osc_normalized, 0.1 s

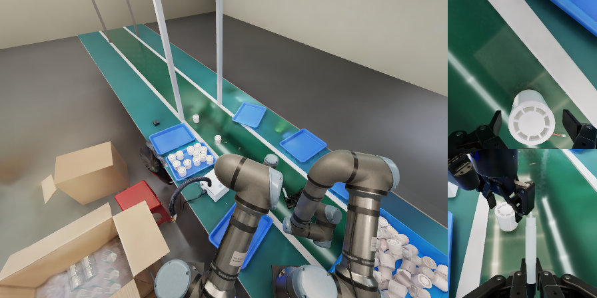R 450 -314 98, 59 39 -70, 56 -83 0, 14. L 547 -184 41, -1 0 -100, 1 100 0, 82. Camera -45 71 1126, 65 1 -76, 3 -100 1

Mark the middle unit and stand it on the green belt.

[0.000, 0.000, 0.000, 0.000, 0.000, 0.000, 0.99, -0.149, 0.065, 0.036, 0.001, 0.002, 0.022, -0.99]
